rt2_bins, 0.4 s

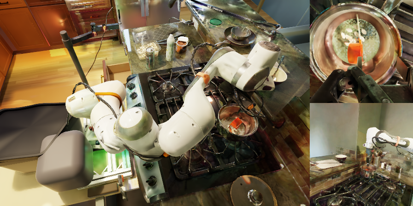R 606 -120 399, 1 -1 -100, -38 92 -1, 58. Camera 144 -530 1105, 12 58 -80, 98 -20 0

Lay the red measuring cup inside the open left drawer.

0 135 118 127 129 127 130 85
